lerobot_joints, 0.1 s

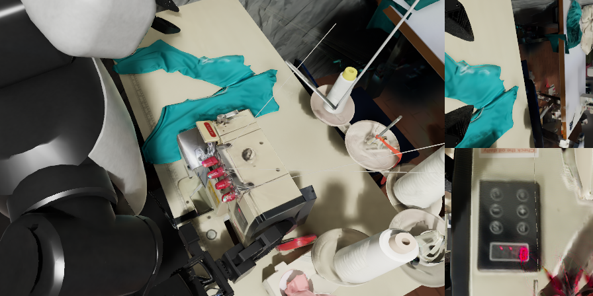R joints 51 -29 11 -126 73 19 -19, 320 -237 106, 99 9 -12, 12 -1 99, 73. L joints 12 14 44 -131 -17 56 -80, 380 434 177, 75 -33 -57, -38 -93 4, 92. Camera 89 -356 834, 24 45 -86, 88 -48 0
{"right_j1.pos": 51.1, "right_j2.pos": -29.0, "right_j3.pos": 11.4, "right_j4.pos": -126.5, "right_j5.pos": 73.0, "right_j6.pos": 19.1, "right_j7.pos": -18.5, "right_grip.pos": 79, "left_j1.pos": 11.6, "left_j2.pos": 14.3, "left_j3.pos": 44.5, "left_j4.pos": -131.3, "left_j5.pos": -16.8, "left_j6.pos": 55.6, "left_j7.pos": -79.9, "left_grip.pos": 100}

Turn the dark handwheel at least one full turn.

{"right_j1.pos": 54.1, "right_j2.pos": -31.6, "right_j3.pos": 8.8, "right_j4.pos": -135.3, "right_j5.pos": 70.5, "right_j6.pos": 20.4, "right_j7.pos": -4.9, "right_grip.pos": 67, "left_j1.pos": 11.6, "left_j2.pos": 14.3, "left_j3.pos": 44.5, "left_j4.pos": -131.3, "left_j5.pos": -16.8, "left_j6.pos": 55.6, "left_j7.pos": -79.9, "left_grip.pos": 100}
